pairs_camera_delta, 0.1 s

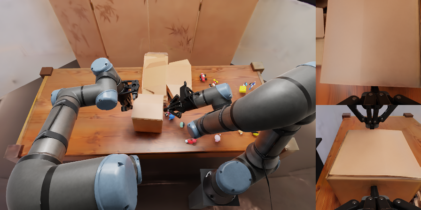R 39 25 987, -83 28 49, 2 -86 52, 1. L -134 12 978, 25 51 82, -1 85 -53, 0. Camera 983, 0 -53 -85

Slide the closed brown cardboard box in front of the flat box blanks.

R: position x=+3 y=+1 z=+1 rotation rx=+0.0 ry=-0.2 rz=+0.0 grip=-1 | L: position x=+6 y=+3 z=+2 rotation rx=-0.2 ry=+0.4 rz=-0.2 grip=+1
